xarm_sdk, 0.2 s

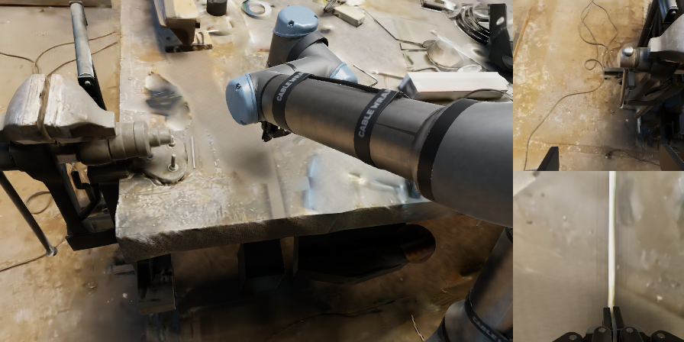R 598 -299 54, 0 0 -100, -94 -33 0, 5. L 374 379 375, 48 1 -88, 2 -100 0, 88. Camera 75 -2 712, 52 -29 -80, -30 -94 15
right.set_servo_cartesian([598.3, -299.3, 54.4, -179.9, -0.2, -70.8])
right.set_gripper_position(53)
left.set_servo_cartesian([374.0, 379.0, 374.9, -179.8, -28.7, 1.2])
left.set_gripper_position(850)

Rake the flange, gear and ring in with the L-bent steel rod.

right.set_servo_cartesian([661.2, -322.2, 61.5, -179.6, -0.5, -59.9])
right.set_gripper_position(1)
